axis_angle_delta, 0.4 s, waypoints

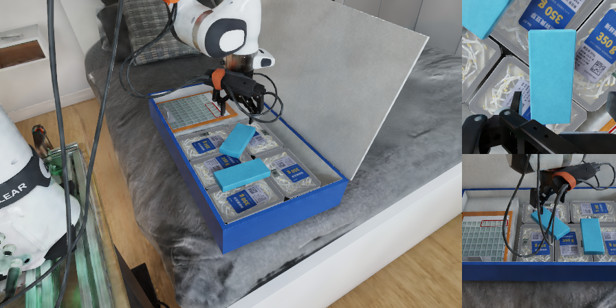R 485 247 173, -13 6 -99, -65 75 13, 88. Camera 216 -453 682, 24 72 -65, 91 -40 -11

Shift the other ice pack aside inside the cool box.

position: 0.6 0.6 -1.0; rotation: -0.12 -0.23 0.97 2.0; gripper: 8.8
